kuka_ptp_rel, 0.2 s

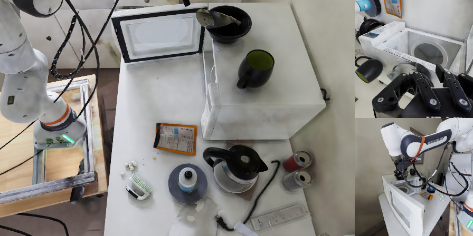R joints -6 14 46 -97 -45 97 55, 572 230 406, 29 -49 -82, 17 87 -46, 37. Camera 357 -515 960, 11 45 -89, 97 -24 0

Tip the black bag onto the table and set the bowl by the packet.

PTP_REL {A1 2.47, A2 2.60, A3 -1.46, A4 4.60, A5 -1.00, A6 -1.23, A7 -0.24}
GRIP(37.6)
